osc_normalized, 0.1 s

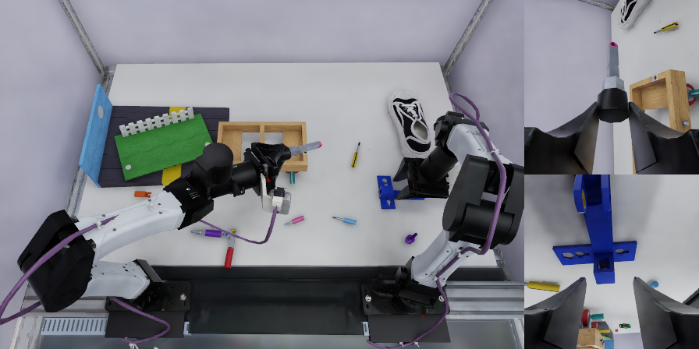R 272 -329 60, -4 12 -99, -100 6 5, 51. L 270 -12 225, 40 -89 -21, -42 2 -91, 31. Camera -181 12 955, 48 2 -88, 1 -100 -2

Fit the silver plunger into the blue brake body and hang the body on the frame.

[0.000, 0.000, 0.000, -0.005, -0.002, -0.004, -0.20, 0.015, 0.009, 0.025, -0.038, 0.104, -0.006, 0.58]
